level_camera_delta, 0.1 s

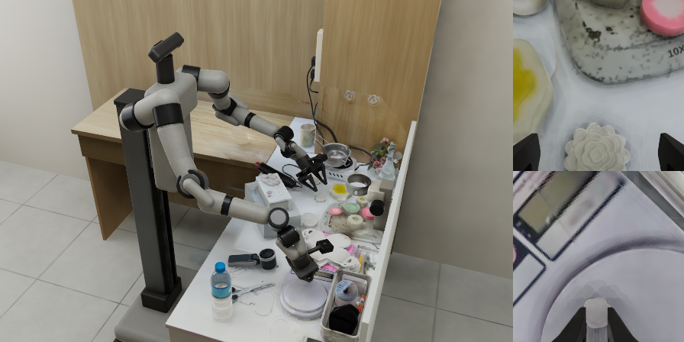R 167 1245 1215, 32 94 15, 43 0 -90, 11. L 253 1246 1717, 55 67 -50, -67 -1 -74, 62. Camera 1310, 0 56 83, 100 0 0

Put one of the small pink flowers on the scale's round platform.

R498510501500501501498 L500500500500500500499
